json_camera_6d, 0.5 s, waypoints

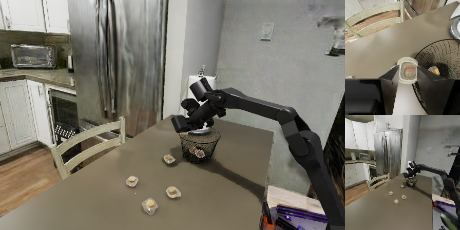R 43 59 837, -52 48 70, 77 -9 63, 25. Camera 496, 6 -94 -35
{"arm": {"position": [0.043, 0.059, 0.837], "rotation": [-0.366, -0.873, 0.321, 0.769, -0.090, 0.633], "gripper": 0.025}}

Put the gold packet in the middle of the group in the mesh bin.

{"arm": {"position": [0.095, 0.041, 0.883], "rotation": [-0.314, -0.884, 0.346, 0.808, -0.057, 0.586], "gripper": 0.022}}
